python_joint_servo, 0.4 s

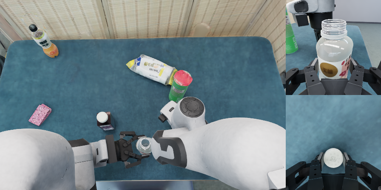R joints 25 12 -10 -156 8 167 -80, 380 -160 22, -2 -1 -100, 68 -73 0, 37. L joints -41 13 26 -163 -116 106 127, 312 -20 98, 20 -93 -32, -98 -21 1, 58. Camera 202 -26 875, 39 1 -92, 0 -100 -2
right.servo_j([0.441, 0.213, -0.174, -2.720, 0.136, 2.911, -1.399])
right.gripper.move(0.037)
left.servo_j([-0.712, 0.233, 0.445, -2.840, -2.023, 1.842, 2.219])
left.gripper.move(0.058)

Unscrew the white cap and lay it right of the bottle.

right.servo_j([0.415, 0.212, -0.148, -2.734, 0.161, 2.944, -1.420])
right.gripper.move(0.000)
left.gripper.move(0.049)
